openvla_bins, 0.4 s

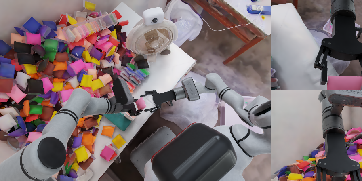R 44 56 730, -96 27 -4, -27 -93 25, 63. L 6 71 738, 57 8 82, 38 86 -34, 48. Camera 849, 0 -26 -97

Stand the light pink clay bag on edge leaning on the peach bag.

128 128 128 128 128 128 254 133 126 129 150 134 149 111
